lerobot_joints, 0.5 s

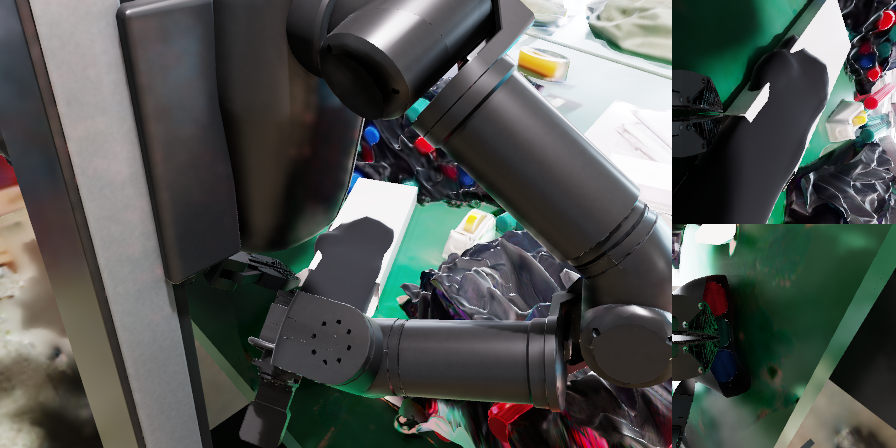R joints -27 -52 130 -129 139 15 67, 44 -46 34, 50 46 -74, -49 85 19, 0. L joints 42 47 -49 -119 12 -8 42, 135 92 24, 78 -29 -55, -35 -94 1, 1. Camera -402 -561 716, 57 59 -57, 72 -70 0
{"right_j1.pos": -27.4, "right_j2.pos": -52.3, "right_j3.pos": 130.2, "right_j4.pos": -128.6, "right_j5.pos": 138.9, "right_j6.pos": 14.8, "right_j7.pos": 67.4, "right_grip.pos": 0, "left_j1.pos": 41.6, "left_j2.pos": 47.3, "left_j3.pos": -49.0, "left_j4.pos": -118.8, "left_j5.pos": 12.0, "left_j6.pos": -8.5, "left_j7.pos": 42.0, "left_grip.pos": 1}

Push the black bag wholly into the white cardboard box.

{"right_j1.pos": -28.9, "right_j2.pos": -52.0, "right_j3.pos": 128.8, "right_j4.pos": -129.1, "right_j5.pos": 138.4, "right_j6.pos": 15.2, "right_j7.pos": 66.8, "right_grip.pos": 0, "left_j1.pos": 41.6, "left_j2.pos": 47.3, "left_j3.pos": -49.0, "left_j4.pos": -118.8, "left_j5.pos": 12.1, "left_j6.pos": -8.5, "left_j7.pos": 42.0, "left_grip.pos": 0}
